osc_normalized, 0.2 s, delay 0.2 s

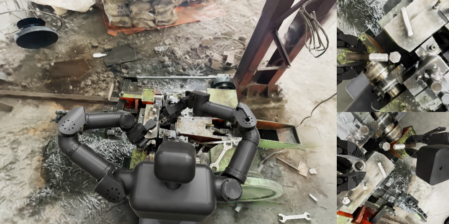R 433 85 117, -15 58 -80, 76 59 28, 26. L 274 188 54, 2 -8 -100, -65 -76 4, 22. Camera -179 20 1173, 55 2 -84, 6 -100 1

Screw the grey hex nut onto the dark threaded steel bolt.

[-0.014, -0.043, 0.039, 0.073, -0.080, 0.130, 1.00, 0.051, -0.030, 0.035, -0.015, -0.007, -0.097, 1.00]
